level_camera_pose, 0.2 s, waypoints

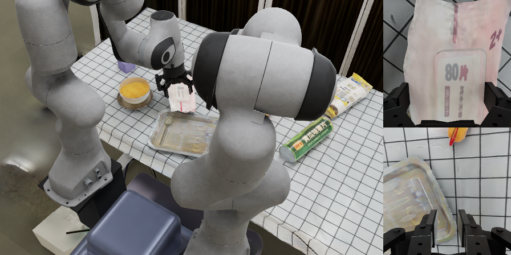R 149 936 850, -22 97 10, 77 24 -59, 22. L -49 1020 1038, 12 99 1, 99 -12 12, 72. Camera 1085, 0 76 65, 100 0 0
R537734462478597510577524441022 L488755509512599501599488512072

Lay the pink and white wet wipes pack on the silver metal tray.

R537734462478597510577523441022 L494755495513599500599487501058
